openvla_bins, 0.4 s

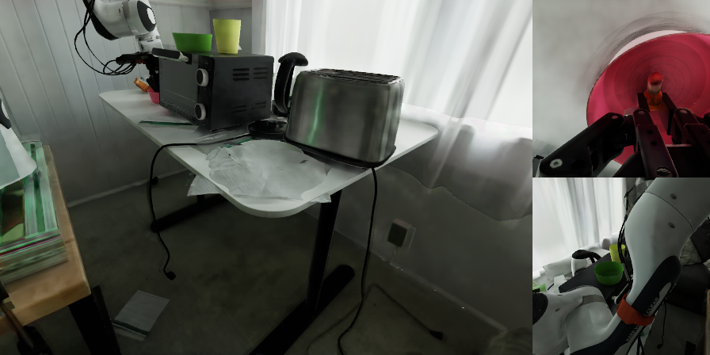R -407 -322 1051, 14 89 43, 29 -45 85, 16. Camera 258, 3 -87 -48

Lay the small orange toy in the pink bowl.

128 128 129 128 128 128 0
